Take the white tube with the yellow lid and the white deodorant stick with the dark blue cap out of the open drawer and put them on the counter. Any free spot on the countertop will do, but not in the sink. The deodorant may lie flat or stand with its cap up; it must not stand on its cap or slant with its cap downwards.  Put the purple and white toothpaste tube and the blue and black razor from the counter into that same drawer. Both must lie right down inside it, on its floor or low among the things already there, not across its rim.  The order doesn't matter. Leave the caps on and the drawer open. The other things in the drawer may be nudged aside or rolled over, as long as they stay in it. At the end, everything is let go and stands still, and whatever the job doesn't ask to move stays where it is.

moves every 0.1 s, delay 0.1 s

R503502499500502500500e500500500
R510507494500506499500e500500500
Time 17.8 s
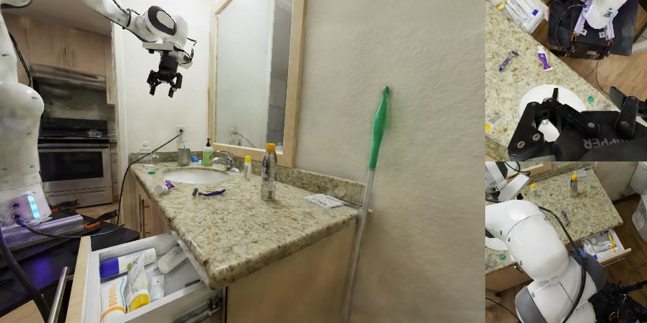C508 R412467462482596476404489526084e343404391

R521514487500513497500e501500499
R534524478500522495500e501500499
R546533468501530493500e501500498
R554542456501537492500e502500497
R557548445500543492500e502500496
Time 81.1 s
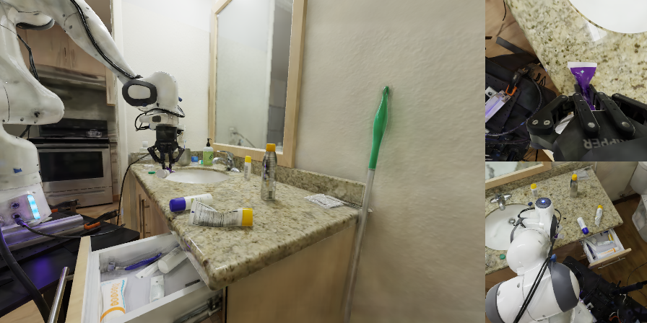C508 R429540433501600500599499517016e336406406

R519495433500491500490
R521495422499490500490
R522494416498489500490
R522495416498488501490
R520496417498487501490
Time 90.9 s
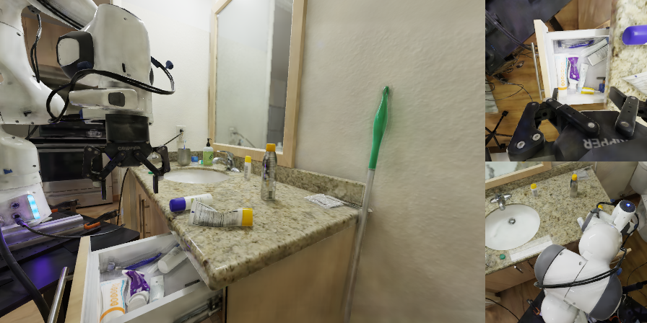C508 R443537348500600501584499554084e351406384

done
